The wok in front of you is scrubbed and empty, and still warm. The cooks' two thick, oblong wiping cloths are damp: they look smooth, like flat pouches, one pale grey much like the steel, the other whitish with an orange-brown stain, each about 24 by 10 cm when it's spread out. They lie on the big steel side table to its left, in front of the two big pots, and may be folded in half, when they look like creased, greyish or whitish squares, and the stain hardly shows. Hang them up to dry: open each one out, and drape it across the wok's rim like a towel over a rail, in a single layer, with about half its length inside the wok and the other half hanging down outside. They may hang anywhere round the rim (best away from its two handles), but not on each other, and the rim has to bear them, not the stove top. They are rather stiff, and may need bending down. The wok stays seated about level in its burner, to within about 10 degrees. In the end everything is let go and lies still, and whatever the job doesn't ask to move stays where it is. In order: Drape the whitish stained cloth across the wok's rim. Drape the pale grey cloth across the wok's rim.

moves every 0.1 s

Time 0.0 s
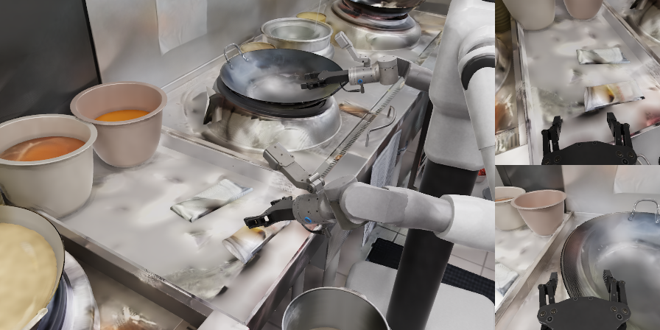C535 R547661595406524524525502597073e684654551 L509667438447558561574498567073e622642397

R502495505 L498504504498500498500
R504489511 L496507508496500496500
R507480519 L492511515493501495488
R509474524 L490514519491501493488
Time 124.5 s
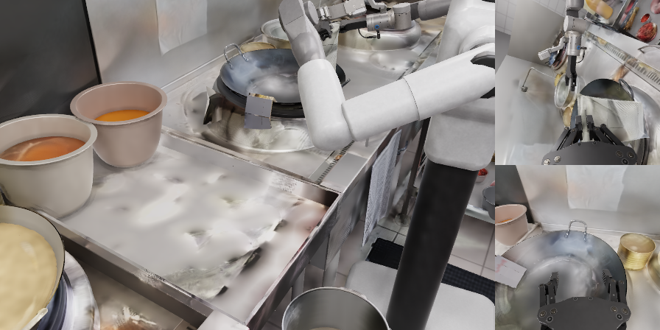C535 R571638658406524524525502597070e699589608 L563609577546532583527584452009e546617448

hold
hold
hold
hold
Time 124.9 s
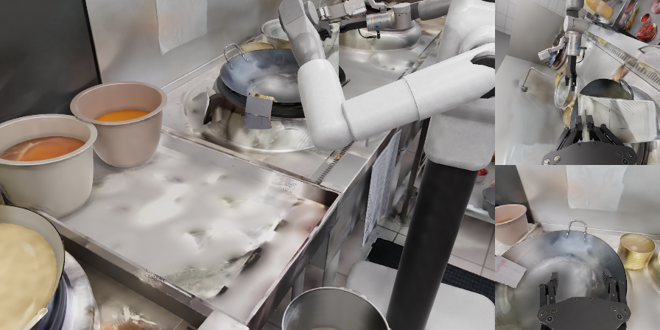C535 R571638658406524524525502597070e699589608 L563609577546532583527584452009e546617448

hold
hold
hold
hold
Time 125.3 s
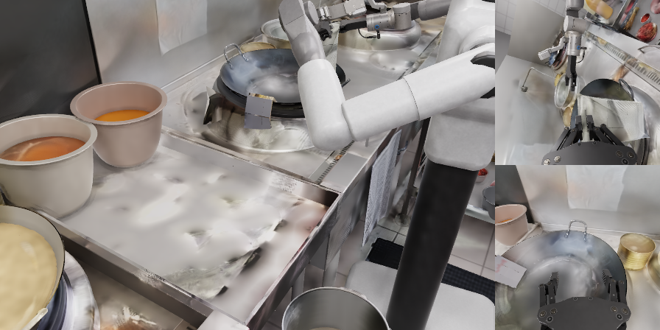C535 R571638658406524524525502597070e699589608 L563609577546532583527584452009e546617448

hold
hold
hold
hold
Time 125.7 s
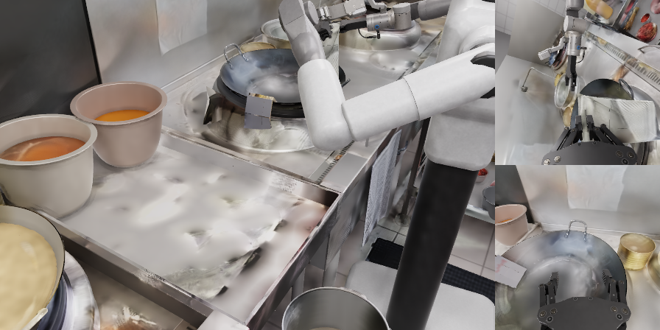C535 R571638658406524524525502597070e699589608 L563609577546532583527584452009e546617448

hold
hold
hold
hold
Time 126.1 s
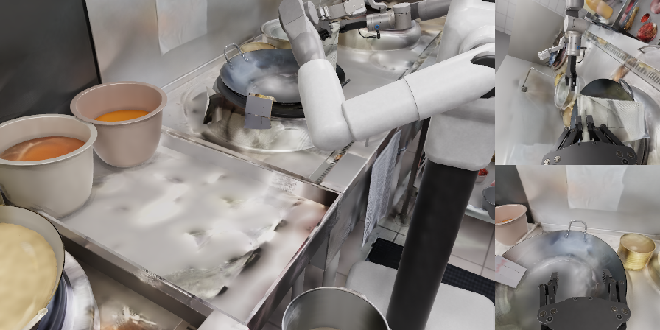C535 R571638658406524524525502597070e699589608 L563609577546532583527584452009e546617448

hold
hold
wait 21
L499500503
L497501507
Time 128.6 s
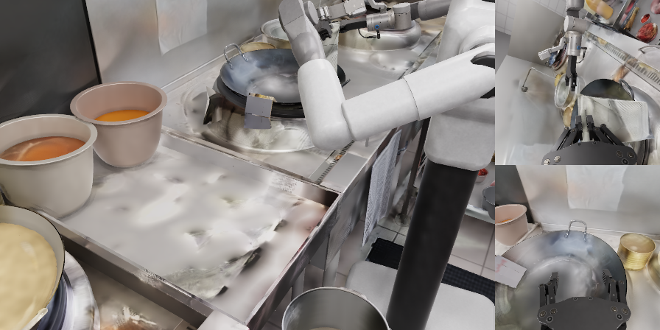C535 R571638658406524524525502597070e699589608 L563609578546532583527584452009e546617449

L494503517501500501493
L493504524
L492504530
L489504534501500500493
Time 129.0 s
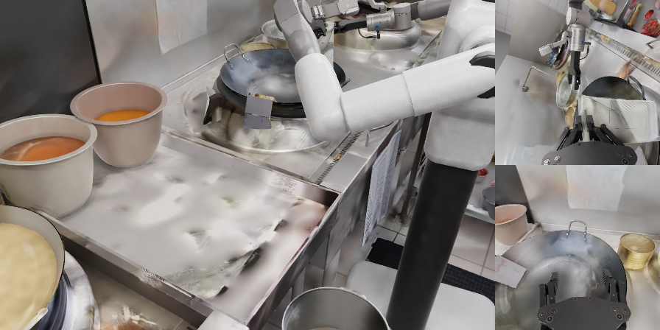C535 R571638658406524524525502597070e699589608 L561611589546532583526584453009e547616458

L493502521
L493503521501499500493
L490504528
L492513527
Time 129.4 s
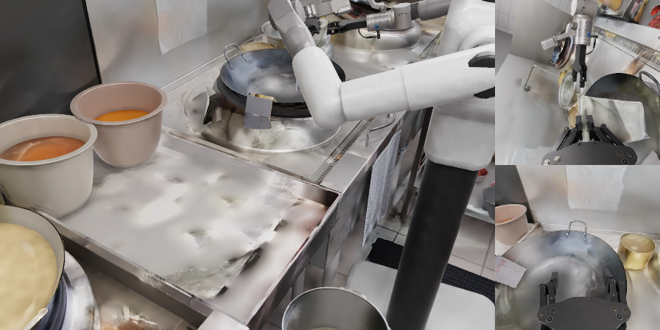C535 R571638658406524524525502597070e699589608 L557613600545530584526585455009e549615468

L493518522501500501493
L496528512
L498535504
L499526500
